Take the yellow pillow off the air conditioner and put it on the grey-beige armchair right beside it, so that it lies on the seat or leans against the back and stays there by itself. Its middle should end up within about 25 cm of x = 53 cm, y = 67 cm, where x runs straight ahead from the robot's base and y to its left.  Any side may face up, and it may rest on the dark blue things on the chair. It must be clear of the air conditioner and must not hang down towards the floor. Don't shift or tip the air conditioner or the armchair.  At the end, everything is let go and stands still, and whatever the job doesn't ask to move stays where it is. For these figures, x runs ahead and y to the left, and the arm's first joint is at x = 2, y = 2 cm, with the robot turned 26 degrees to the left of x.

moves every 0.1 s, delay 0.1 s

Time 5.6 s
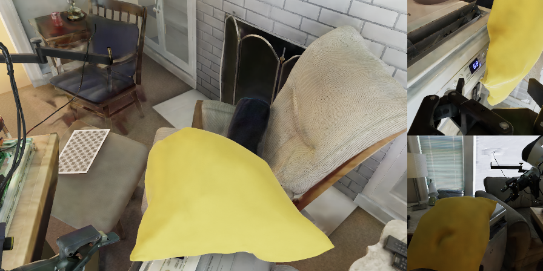C543 R461635311560554559527417548084e353510279

hold
R509505510502500498500
R519510520505499496500
R526514527507499494500
R530515528507499494500
R529513524507500494500
R526510518506501494500
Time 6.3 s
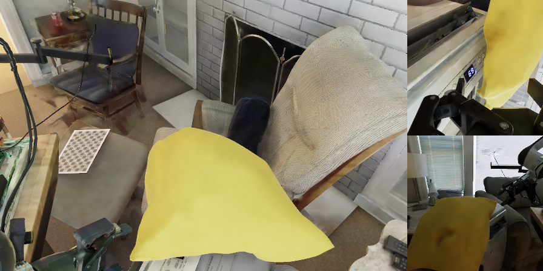C543 R468640321560548564522413544084e356520272

R521507513505501495500
R517505509504501496500
R514504506503501496500
R512503505502501497500
R511503505502500497500
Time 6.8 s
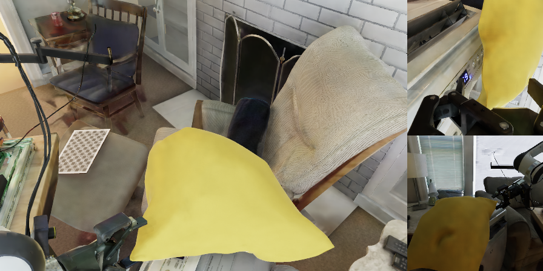C543 R472642325562543566519410540084e358530266

R510503505502500498500
R510503505502500498500
R508502504
R506501502501500498460
R504500500500500499460
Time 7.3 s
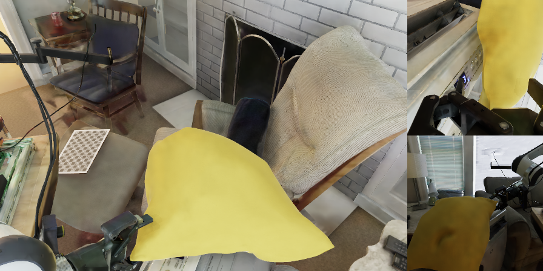C543 R474643327563540567518409538082e359534265

R503499498500500499460
R503499498500500499460
R502499499500500499460
R502499499500500499460
R501498500500500499460
